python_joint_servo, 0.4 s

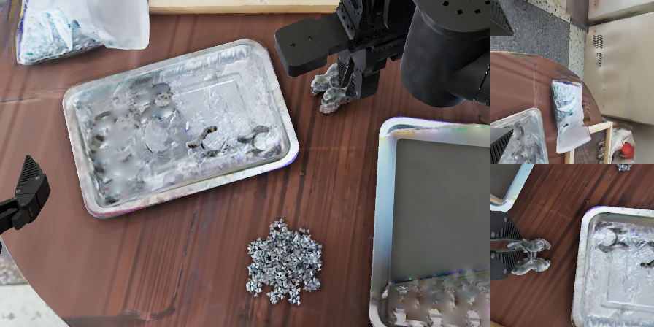R joints -66 -54 77 -102 9 42 82, 487 -258 66, 0 0 -100, 99 12 1, 10. L joints 3 8 6 -145 1 82 -16, 481 219 129, 79 -16 -59, -17 -98 3, 108. Camera 136 -10 945, 30 -8 -95, -26 -96 0
right.servo_j([-1.149, -0.942, 1.336, -1.780, 0.159, 0.735, 1.429])
right.gripper.move(0.010)
left.servo_j([0.045, 0.137, 0.098, -2.526, 0.020, 1.429, -0.283])
left.gripper.move(0.108)

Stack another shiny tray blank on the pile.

right.servo_j([-1.132, -0.933, 1.342, -1.763, 0.161, 0.731, 1.408])
right.gripper.move(0.000)
